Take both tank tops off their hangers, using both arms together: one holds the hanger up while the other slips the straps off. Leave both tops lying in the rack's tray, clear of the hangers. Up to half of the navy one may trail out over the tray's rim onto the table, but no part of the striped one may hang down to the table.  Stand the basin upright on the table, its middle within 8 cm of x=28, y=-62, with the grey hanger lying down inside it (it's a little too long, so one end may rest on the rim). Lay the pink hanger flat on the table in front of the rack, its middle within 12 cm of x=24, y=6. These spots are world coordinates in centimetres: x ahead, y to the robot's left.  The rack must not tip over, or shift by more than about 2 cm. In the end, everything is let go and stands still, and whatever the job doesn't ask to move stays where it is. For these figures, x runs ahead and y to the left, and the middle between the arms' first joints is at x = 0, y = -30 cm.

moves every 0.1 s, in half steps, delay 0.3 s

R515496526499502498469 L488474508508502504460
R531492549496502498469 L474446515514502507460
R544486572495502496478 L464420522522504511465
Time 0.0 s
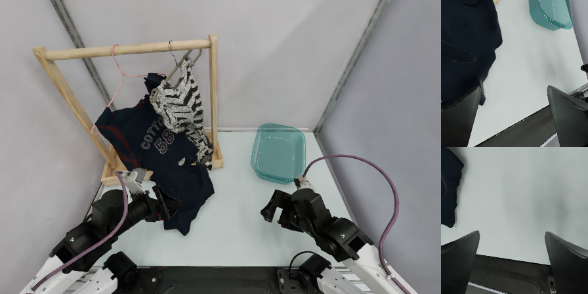C548 R546665328473569567590543492086 L460647331552540576579445475087

R523474559503494498500 L479424515520508508491
R513454566510486500500 L484422508522514511495
R515448572514486500500 L483426507522516514500
R531444588514492500500 L475412512525516515500
R521452573514492500500 L481426511522514511500
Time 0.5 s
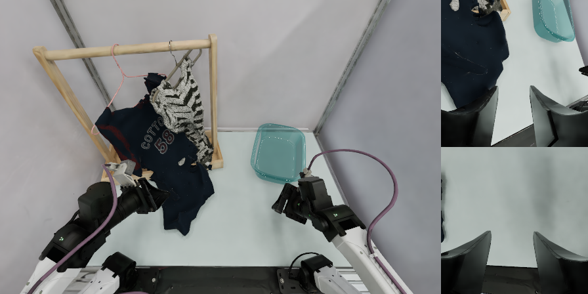C548 R554669336481578560591537480056 L454639334547536581582449474040

R520460571511490498500 L487426506523518513500
R525458572511490498500 L488426503522520514500
R536446589512494497500 L478408510527518515500
R530454572512496497500 L484424508522514511500
R528460570512494497500 L487428506523518513500
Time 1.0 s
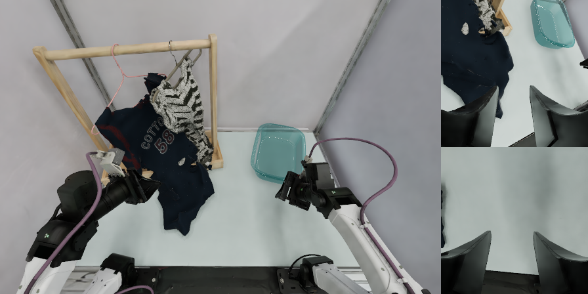C548 R560666347482580558591536479056 L448627338548531582584458467040

R532462572509494496500 L487428506523518513500
R544460589509496496500 L476412511527516515500
R549466593508496494500 L467408520529514514500
R550474587505496494500 L470412520529516514500
R550474584507496493500 L471420522527518515500
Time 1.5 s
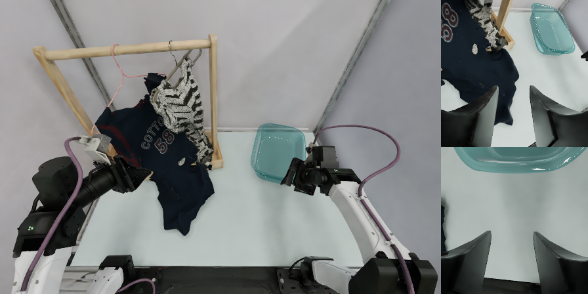C548 R568663360484581557591534477056 L440613342546523586587467462040

R553480585505496494500 L468424527528516512500
R554486582505496494500 L465424531531516513500
R553490578504496495500 L462426533531514513500
R555496577504496495500 L458426538532512512500
R555500574504496495500 L456426542532510512500
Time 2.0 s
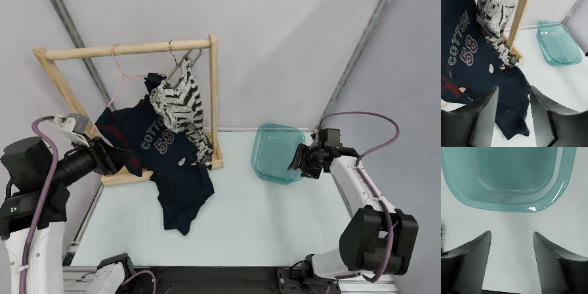C548 R577663374487582555592531475056 L432602348546517587587475458040

R557502573504498495500 L451428545534508511500
R560504573504498495500 L451428548534506511500
R558504574504498495500 L448428548533504509500
R561504575502498496500 L446428549530504509500
R542496551 L468434527528504510500
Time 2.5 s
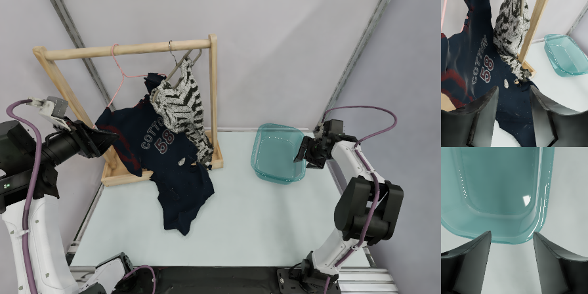C548 R588668388490584553592528473056 L420595359546508588588482456040

R541498549502496496500 L471434529526504509500
R544500550502496496500 L471440532526504509500
R552502566502498496500 L458438545524502508500
R544502550 L455444562523498506500
R525498522 L464444571523498506500
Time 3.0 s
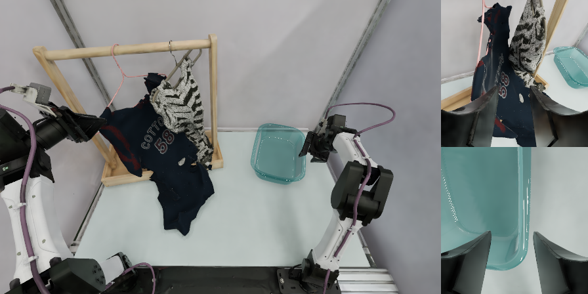C548 R598672400492585552592526471056 L409588369546498589588488454040

R508486502 L479446558522498507500
R504474502505496497500 L492446563522498507500
R503474505505496497500 L505450567521496505500
R505472507508496497500 L508454565518496505500
R505474507506498498500 L510466561514494503500
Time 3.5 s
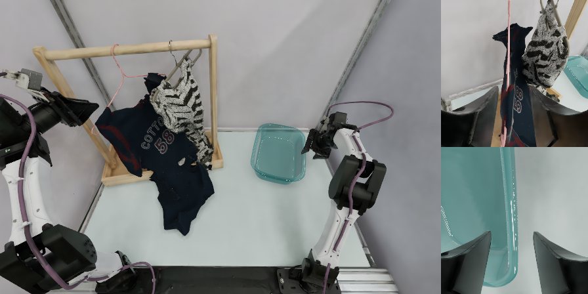C548 R603676406493586550592525470056 L401585382546492589588492454040

R503480505 L512472550511494502500
R502484503 L515472540509494503500
R501488502 L515470533511494505500
R500492500 L512472528511494505500
R500494500 L509476523508494504500
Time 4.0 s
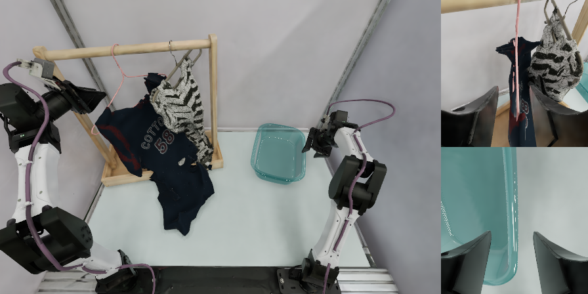C548 R603674407493586551593524472056 L403583393546488588588494453040

R500494500 L507478522508494504500
R500494500 L507478522508496504500
R500494500 L509480520506496505500
R500494500 L511480519506496505500
R500494500 L506482513506496505500
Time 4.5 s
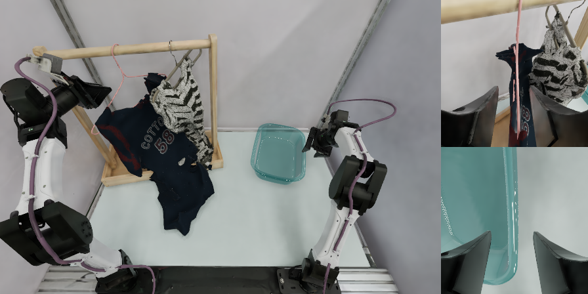C548 R603674407493585551593525472056 L406582398546487588588495453040

R500494500 L505484507505496504500
R500496500 L501484504505496504500
L501484504505496504500
L502484503505496504500
L502484503505496504500
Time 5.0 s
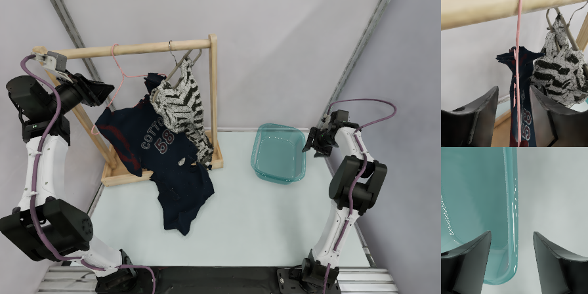C548 R603673407493585552593525472056 L407582400546487588588496453040

L501486502
L501490502
hold
hold
hold
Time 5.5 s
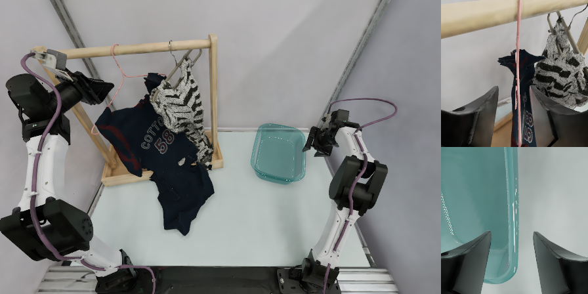C548 R603673407493585552593525472056 L407580400544485588589498455040

hold
hold
hold
hold
R498520508 L511500517
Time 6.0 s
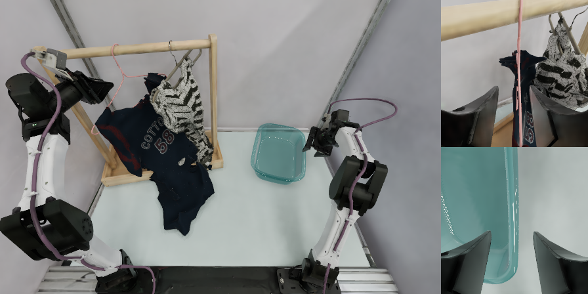C548 R603673407493585552593525472056 L407580401544486589589498455040

R496538515500498500500 L524500535
R494556523 L532500551
R491574526 L531502556499500498500
R488586525 L523502552
R490592524494498502500 L516500545
R485588520491498501500 L513498537
R484570516491498501500 L506498523
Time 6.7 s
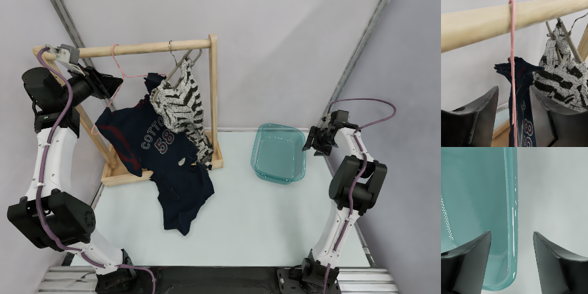C548 R604675410494583555593524473056 L413580409546486587588498453040

R483562514494498502500 L505498518
R485558513494498502500 L503498515
R486558512494498502500 L507496517
R484564508491498501500 L510498518501500502500
R483566507491498501500 L508500516
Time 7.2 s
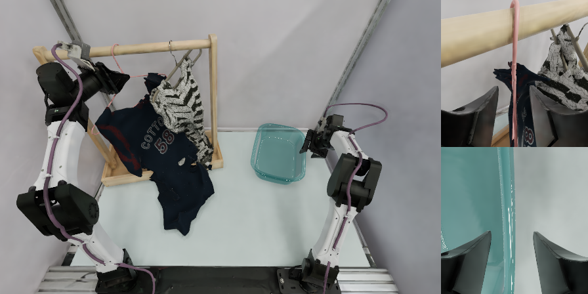C548 R604681412494583555593524474055 L416580415545486588589497454040

R481566508491498501500 L507500517
R483562507491498501500 L505500514
R483558504489500502500 L503498508
R486554500489500502500
R486548500491500501500
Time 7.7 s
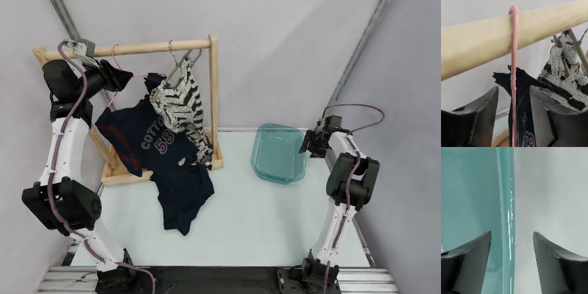C548 R604684414494583556594524474055 L418580418546486588589498454040

R486544500491500501500 L499496498
R486544500491500501500 L499496498
R488542496491500501500
R493530497493500500500
R501514497
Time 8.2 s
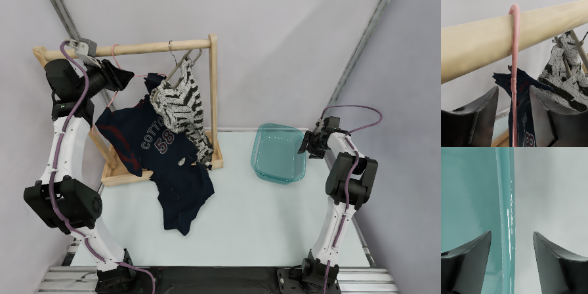C548 R603686414493583555593525474055 L418580419545486588589498454040

R504500499
R504496499
R503496501
R503496501
R503496501
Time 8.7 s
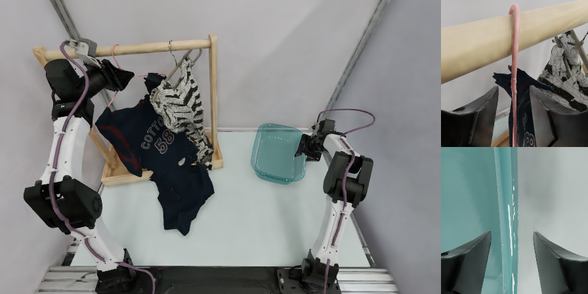C548 R601691414492585552593525474055 L418580419545486588589498454040

R502496499
R502496499
R502496499
R502496499
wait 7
R500498500500500500460 L500498500500500500460
R500498500500500500460 L500500500500500500460
R500498500500500500460 L500500500500500500474
R500498500500500500482
R500498500500500500484
R500498500500500500484
